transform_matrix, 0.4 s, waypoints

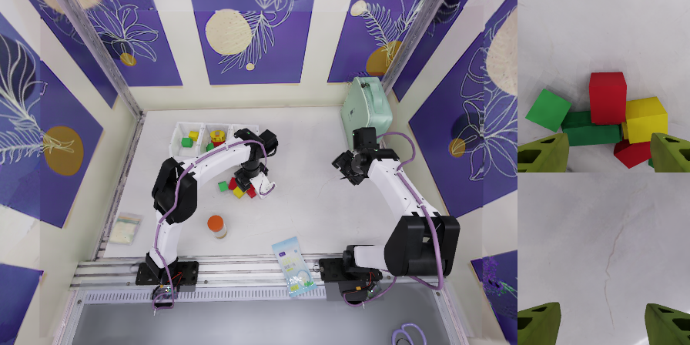R 317 -314 124, 41 -1 -91, -66 -69 -29, 50. L 292 21 86, -1 2 -100, -61 79 2, 48. Camera -112 -8 853, 51 0 -86, -2 -100 -1
right matrix: 0.627 -0.661 0.412 0.317 -0.723 -0.691 -0.006 -0.314 0.289 -0.294 -0.911 0.124; gripper: 0.050
left matrix: -0.795 -0.607 -0.008 0.292 -0.607 0.794 0.019 0.021 -0.005 0.020 -1.000 0.086; gripper: 0.048

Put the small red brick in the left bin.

right matrix: 0.634 -0.658 0.407 0.317 -0.718 -0.696 -0.007 -0.315 0.288 -0.288 -0.913 0.124
left matrix: -0.763 -0.596 0.251 0.295 -0.574 0.803 0.163 0.015 -0.298 -0.019 -0.954 0.066; gripper: 0.049
